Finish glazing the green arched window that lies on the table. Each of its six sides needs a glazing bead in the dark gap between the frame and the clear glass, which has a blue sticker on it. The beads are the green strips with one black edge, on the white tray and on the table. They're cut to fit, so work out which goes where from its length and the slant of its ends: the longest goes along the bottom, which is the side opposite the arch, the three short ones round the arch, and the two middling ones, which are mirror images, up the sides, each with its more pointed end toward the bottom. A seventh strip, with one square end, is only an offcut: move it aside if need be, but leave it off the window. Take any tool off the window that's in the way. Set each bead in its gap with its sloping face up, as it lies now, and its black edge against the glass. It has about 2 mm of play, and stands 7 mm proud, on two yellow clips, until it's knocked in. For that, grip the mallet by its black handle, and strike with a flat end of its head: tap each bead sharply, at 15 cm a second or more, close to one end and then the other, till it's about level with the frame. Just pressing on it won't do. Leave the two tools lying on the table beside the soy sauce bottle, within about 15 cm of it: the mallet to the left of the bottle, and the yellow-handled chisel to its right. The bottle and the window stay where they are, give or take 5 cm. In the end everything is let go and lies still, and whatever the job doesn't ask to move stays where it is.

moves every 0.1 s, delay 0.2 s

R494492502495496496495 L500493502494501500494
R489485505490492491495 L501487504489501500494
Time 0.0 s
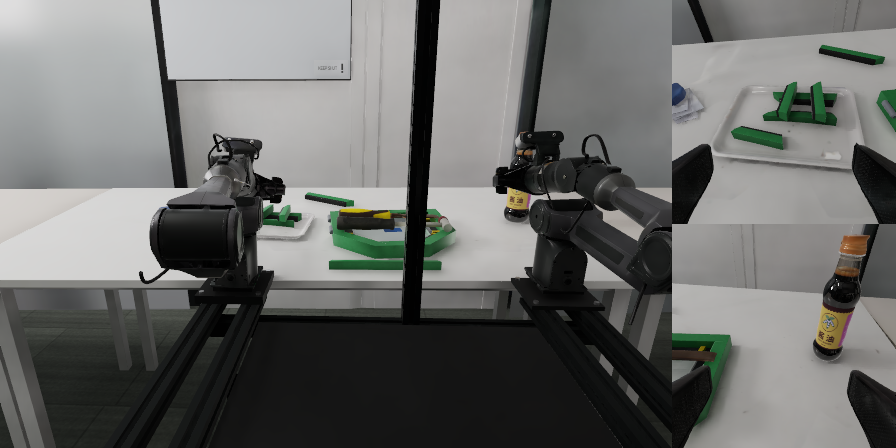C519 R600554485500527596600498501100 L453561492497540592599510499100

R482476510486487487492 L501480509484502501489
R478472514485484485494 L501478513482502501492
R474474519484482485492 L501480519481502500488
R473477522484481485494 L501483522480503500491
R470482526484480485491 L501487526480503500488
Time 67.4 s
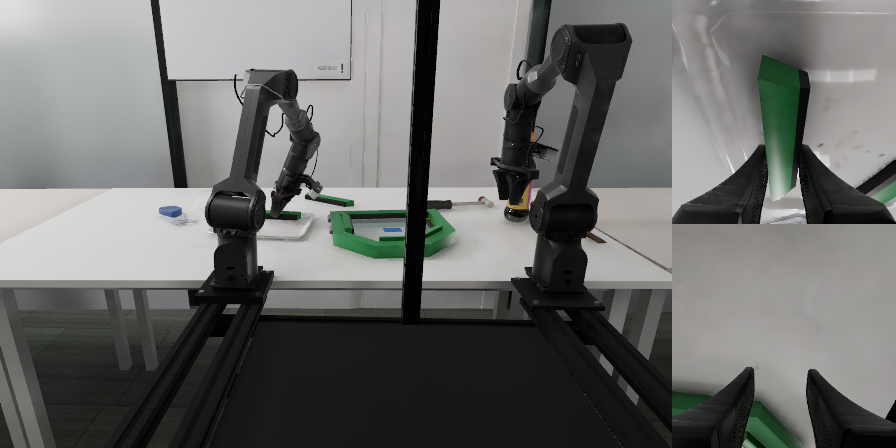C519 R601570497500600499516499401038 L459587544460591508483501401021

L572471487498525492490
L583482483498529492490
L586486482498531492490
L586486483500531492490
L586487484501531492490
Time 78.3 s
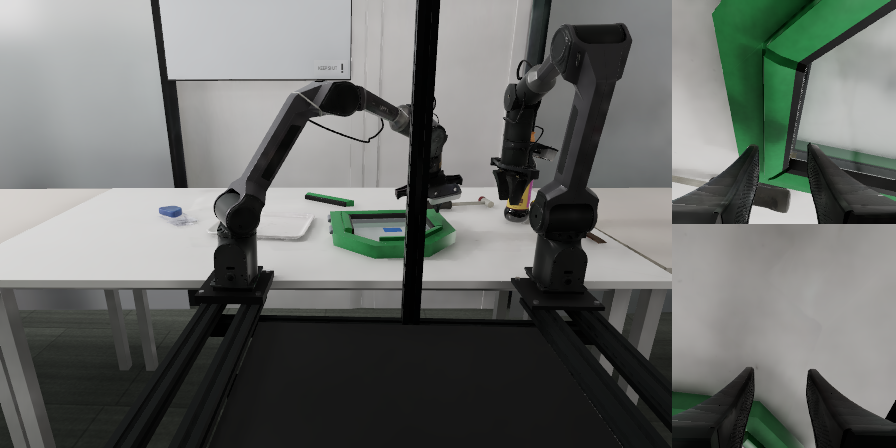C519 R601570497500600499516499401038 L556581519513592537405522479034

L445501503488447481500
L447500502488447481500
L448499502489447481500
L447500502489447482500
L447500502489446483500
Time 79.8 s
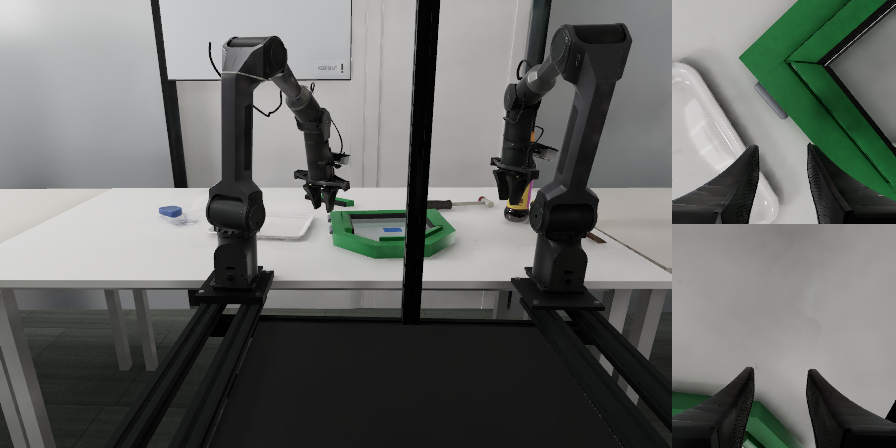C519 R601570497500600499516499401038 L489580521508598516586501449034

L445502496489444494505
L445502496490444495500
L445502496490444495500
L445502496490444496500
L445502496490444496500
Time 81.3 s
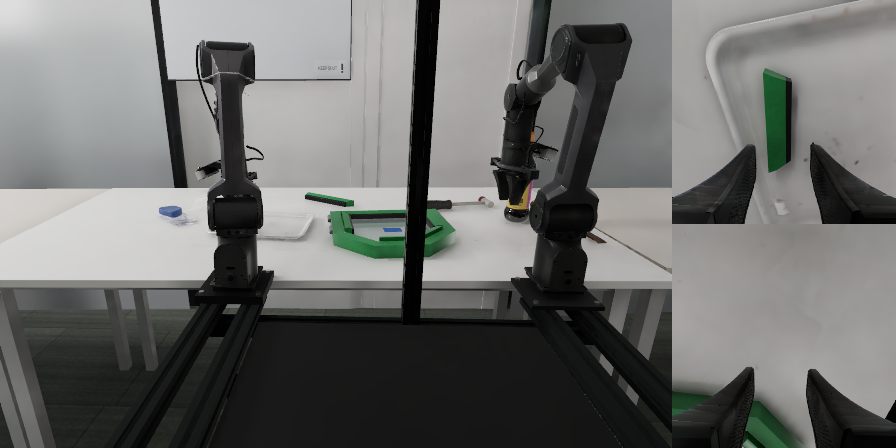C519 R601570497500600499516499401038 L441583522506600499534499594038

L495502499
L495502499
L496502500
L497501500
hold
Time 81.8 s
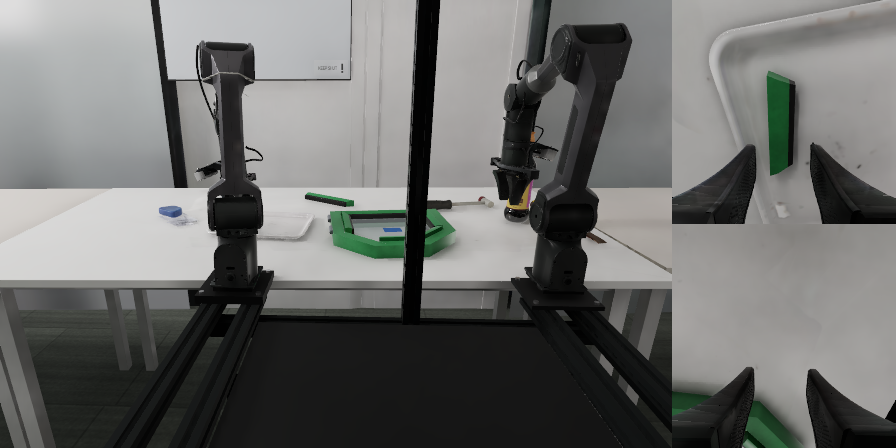C519 R601570497500600499516499401038 L440583522506600498533500594038

hold
hold
hold
L499512500
L499524501
L499527500
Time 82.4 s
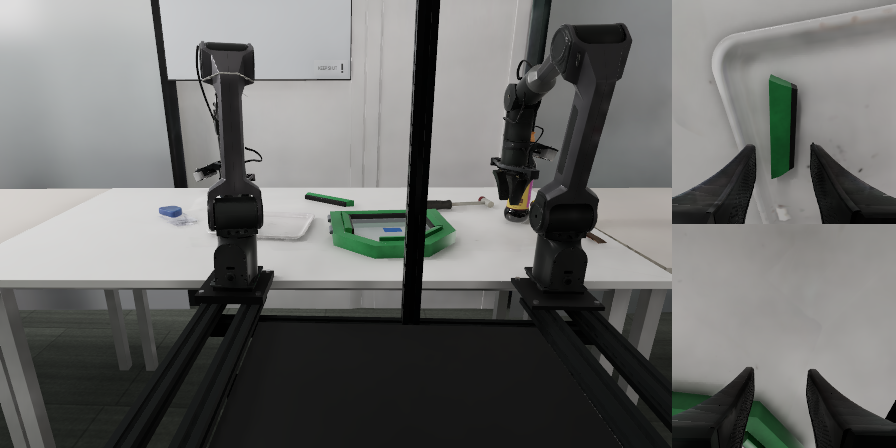C519 R601570497500600499516499401038 L439584522505600498533500594038

L501526498
L501515497
L502508497
L502504497
L502503497
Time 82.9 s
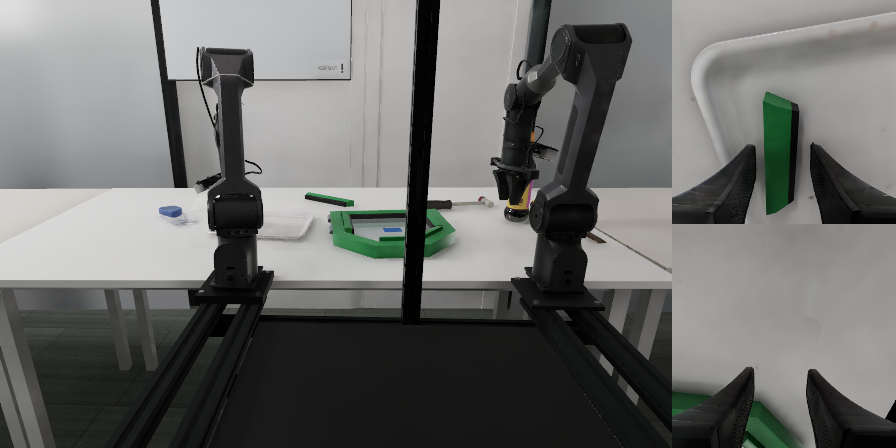C519 R601570497500600499516499401038 L438592522504600499532500595038

L502503497
L503502496
L502502497
L502501499
hold
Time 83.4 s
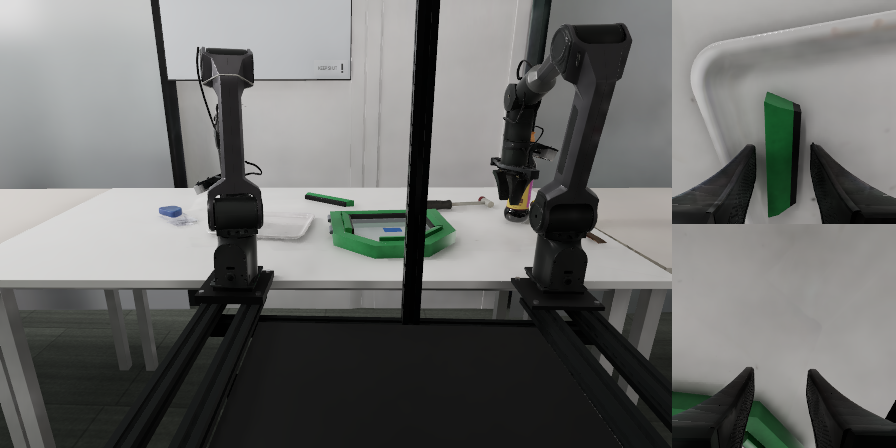C519 R601570497500600499516499401038 L439592522504600498533501594038

hold
hold
L500500500500500500471
L500500500500500500471
L500500500500500500484
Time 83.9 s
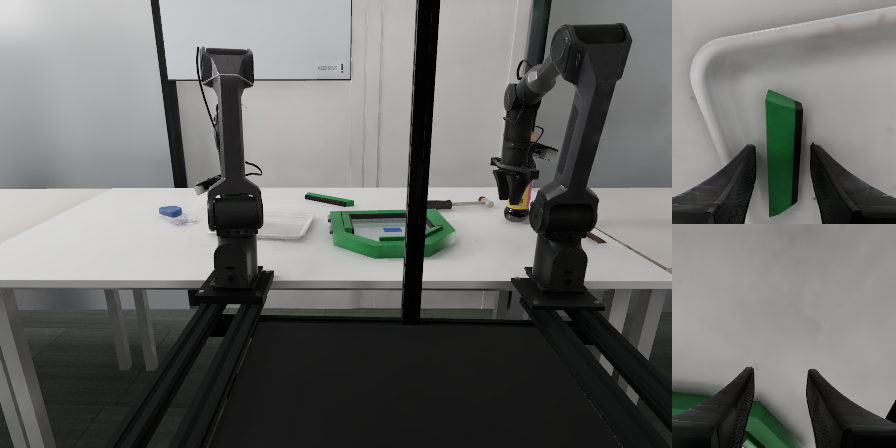C519 R601570497500600499516499401038 L439592522505600498533500594026

L500500500500500500489
L500500500500500500489
L500500500500500500489
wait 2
L500486500
L501473500
L514461496500502501490
L527455490500504501490
L549467481498507502490
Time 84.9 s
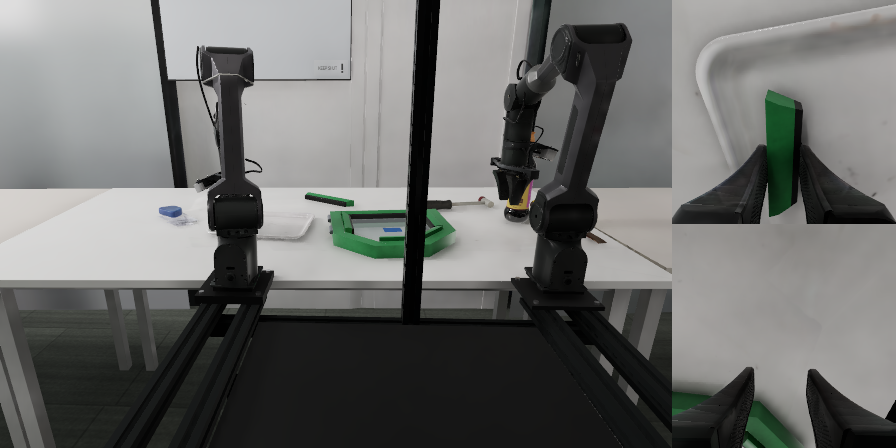C519 R601570497500600499516499401038 L440587522505600498533500594021

L565481474497510503490
L574493468495511503490
L575496466495511503490
L574496467496511503490
L574496467496511503490
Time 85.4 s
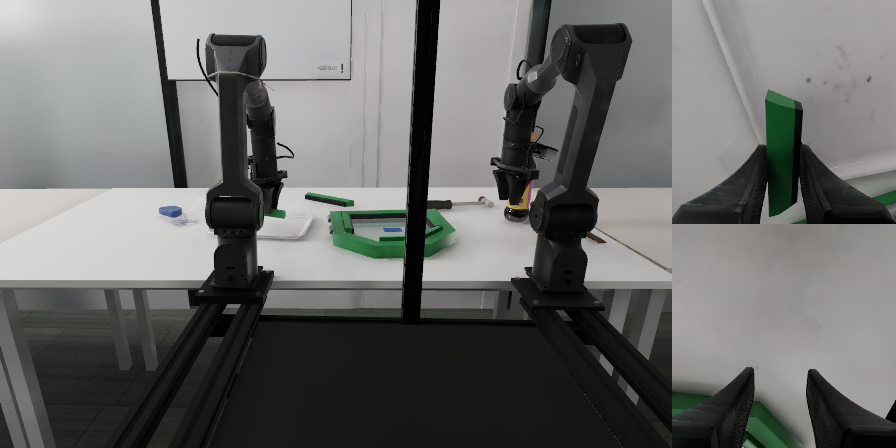C519 R601570497500600499516499401038 L466579512503600495547503588022

L574496467496511503490
L573496467496511503490
L573496470496510503490
L573496471496510502490
L557503477497507502490
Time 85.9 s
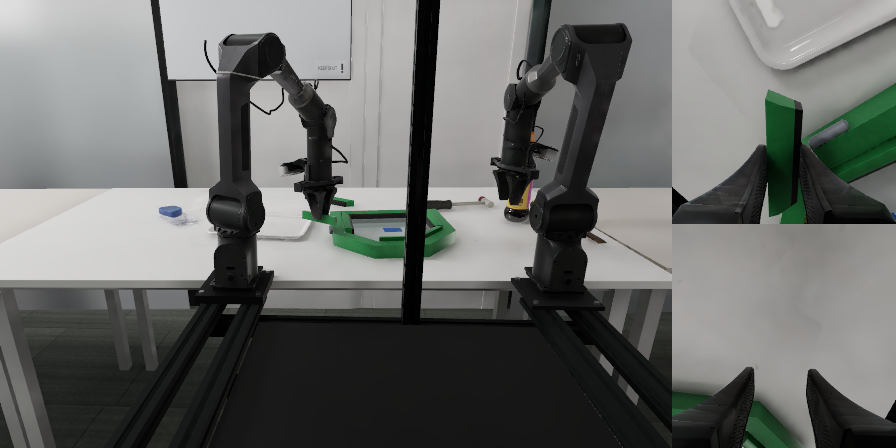C519 R601570497500600499516499401038 L497579498498599490562509578021

L543510481497505502490
L522514489498502502490
L511514495
L505508500
L503504500
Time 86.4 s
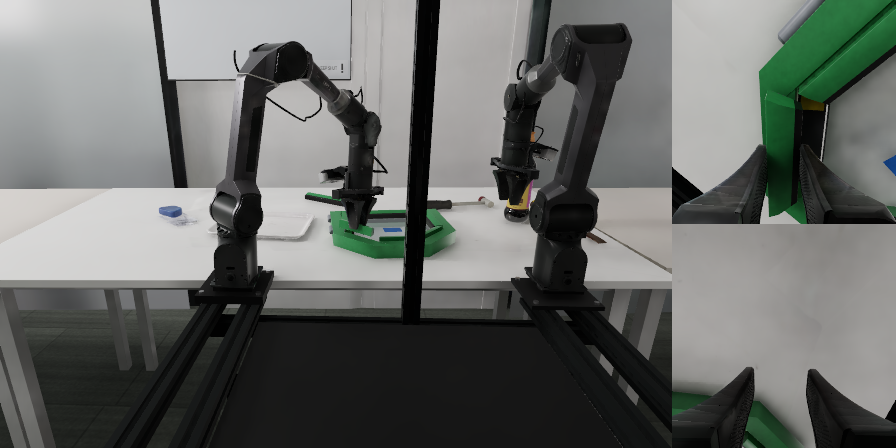C519 R601570497500600499516499401038 L513583491494599486568514572022

hold
hold
hold
hold
hold
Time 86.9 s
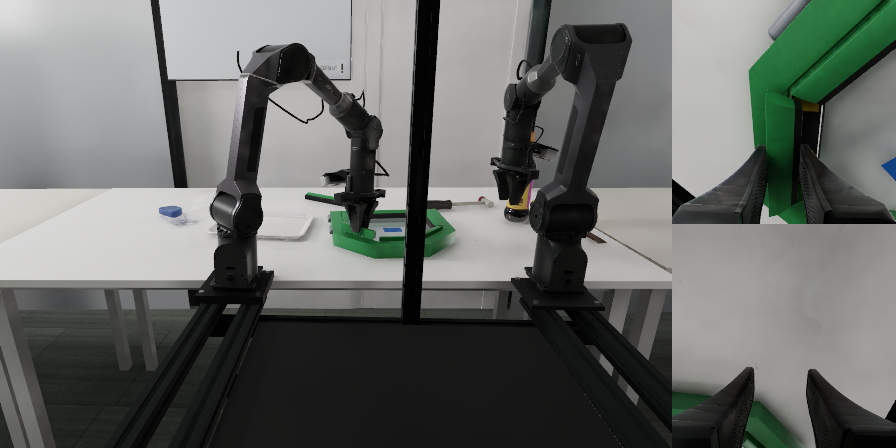C519 R601570497500600499516499401038 L514584491495599487568513572021

hold
hold
hold
L500502500499500502490
L502504500498499504490
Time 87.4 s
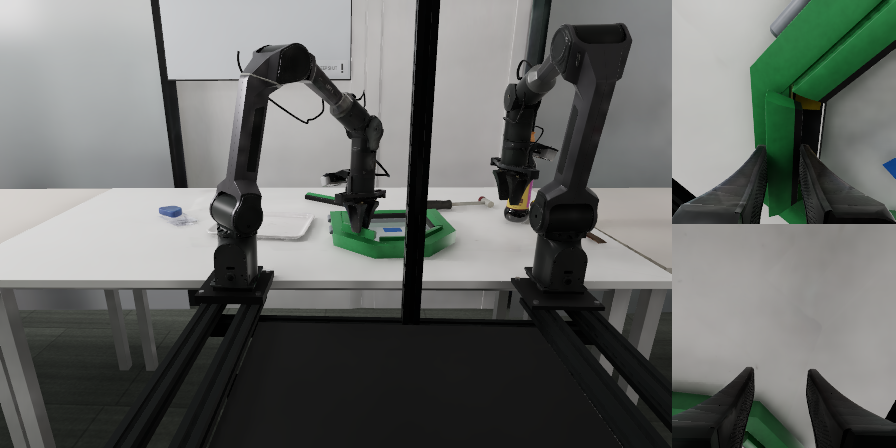C519 R601570497500600499516499401038 L514584491495599487568513572021

L503503503498499503490
L505500507
L504500507
L504500508
L505500508501501500490
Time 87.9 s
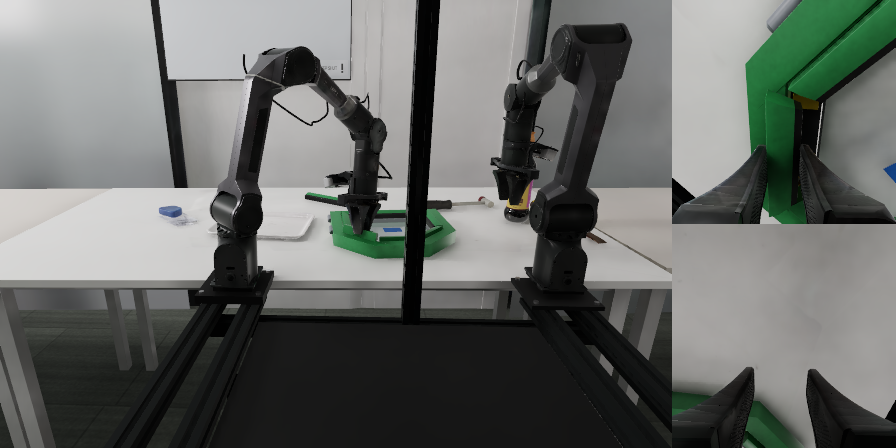C519 R601570497500600499516499401038 L515586491493599485567516573021

L506500508502501499490
L505499508
L503499506
L503499505
L502499505
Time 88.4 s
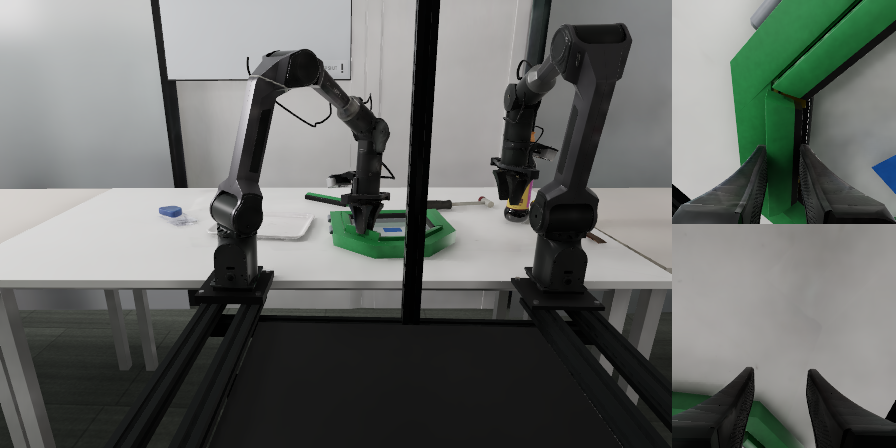C519 R601570497500600499516499401038 L517586493493599485567516573021

L502499505
L502499505
L502499504
L501498503
L501498503
L500499502
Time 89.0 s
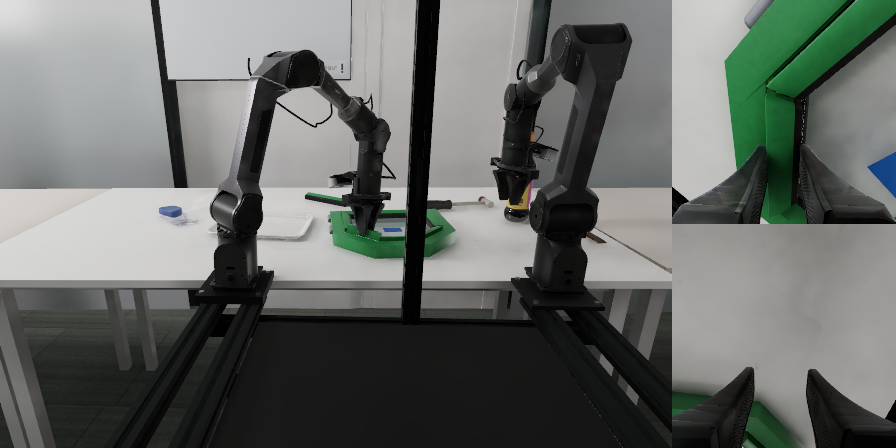C519 R601570497500600499516499401038 L517586493493599486567515573021

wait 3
L500503501
L501505501
L501508501500501500490
L499508499499501501490
L497507497
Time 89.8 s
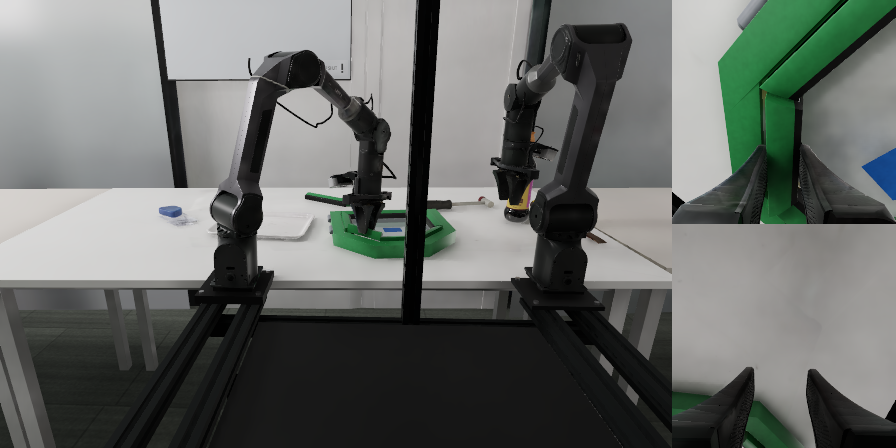C519 R601570497500600499516499401038 L518587494494599487567514573021

L496504495500500500490
L496501494502500499490
L495502494
L496503496501500499490
L497503497
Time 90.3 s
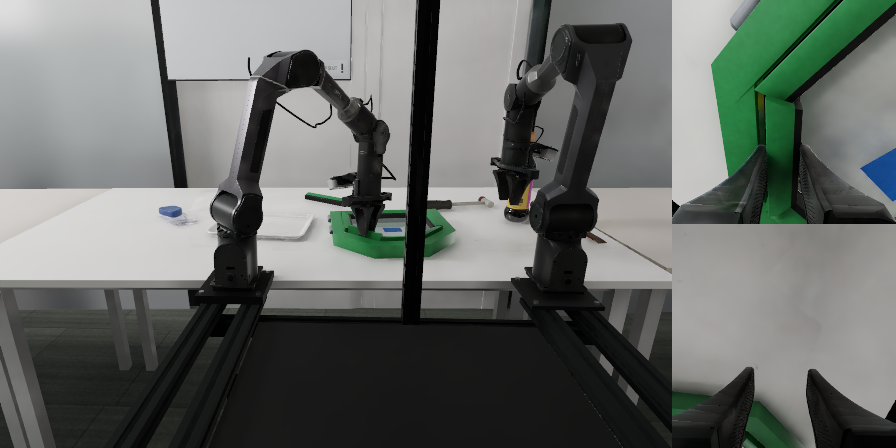C519 R601570497500600499516499401038 L518587494496599489568511572021

L497503497
L497503496
L496503496
L496503496
L496503496
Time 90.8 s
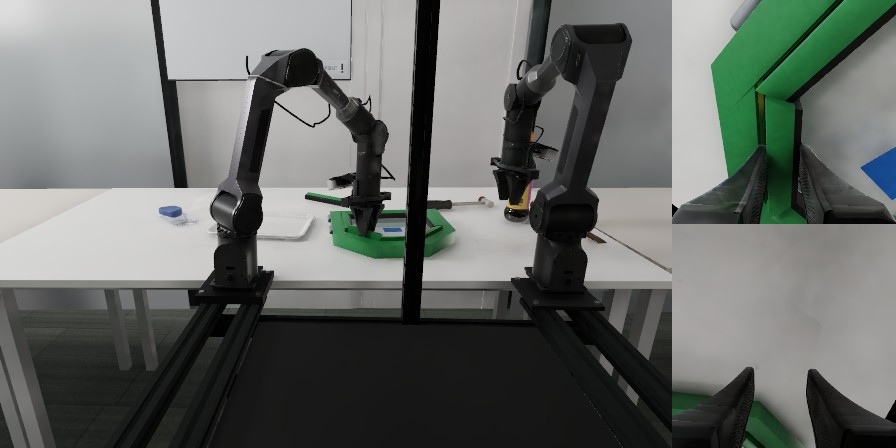C519 R601570497500600499516499401038 L518587494497599490568510573021

L497502497
L497502497
L497502497
L497502497
L497502497
L498502497
L498500498497499504490
L497499497495499506490
L498498497496499504490
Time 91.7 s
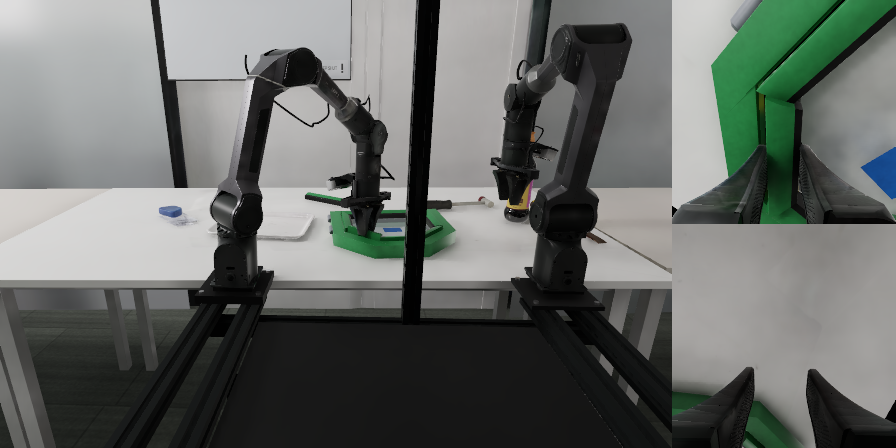C519 R601570497500600499516499401038 L518587494497599490568510573021

L501496500500499501490
L500496498
L499498496501500499490
L499499498
L500500499501500499490
